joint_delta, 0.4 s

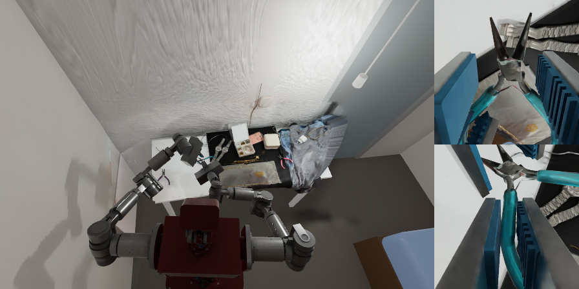R joints 155 -106 12 81 20 -86 -130, 472 21 154, 67 23 -70, 52 -83 22, 10. L joints -149 -105 138 -59 -40 90 -122, 510 50 153, 13 -31 -94, 92 -33 23, 36. Camera -122 -37 1321, 54 -1 -84, 2 -100 3

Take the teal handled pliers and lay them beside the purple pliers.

R500500500500500500500490 L498506520503492486491499
